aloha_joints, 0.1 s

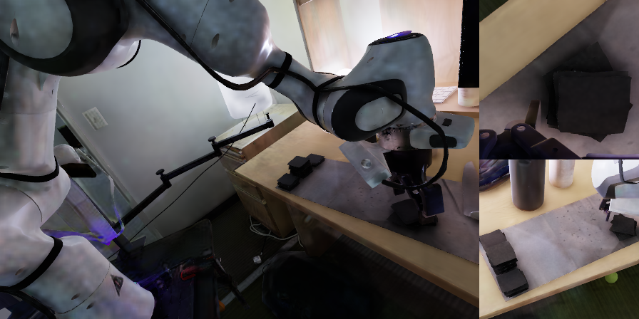R joints -3 44 1 -98 -1 142 10, 669 -25 26, 0 0 -100, 23 97 0, 88. Camera 387 -373 457, -1 91 -42, 91 -17 -38
[-0.056, 0.764, 0.018, -1.708, -0.021, 2.476, 0.174, 1.00]

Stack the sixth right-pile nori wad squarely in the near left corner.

[-0.058, 0.761, 0.020, -1.717, -0.021, 2.481, 0.171, 1.00]
